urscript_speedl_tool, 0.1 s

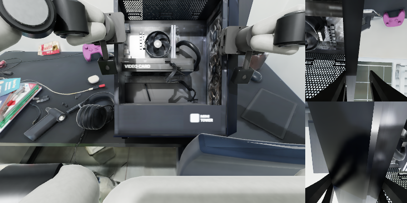R 233 212 448, -2 55 84, -100 -1 -1, 53. L -118 179 454, 0 49 87, -100 5 -3, 32. Base. Camera 534, 0 72 70, 100 0 0

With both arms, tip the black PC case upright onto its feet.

speedl(in_tool([0.000, 0.000, 0.000, 0.00, 0.00, 0.00]), a=5) # right
rq_move(225) # right
speedl(in_tool([0.038, 0.001, 0.017, -0.02, 0.07, 0.02]), a=5) # left
rq_move(156) # left
set_base([0.000, 0.000, 0.00])
